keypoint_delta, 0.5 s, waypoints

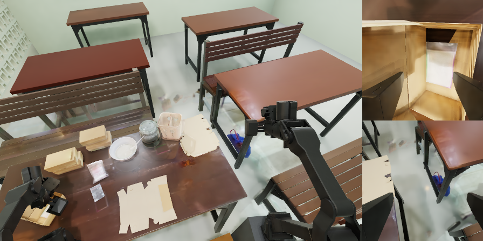R 321 579 487, -4 65 76, 100 1 4, 86. L -615 792 240, -43 90 10, 87 44 -21, 56. Camera 854, -2 75 67, 100 3 0

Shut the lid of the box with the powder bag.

R500500500500500500500499500 L504491499504502498496498500
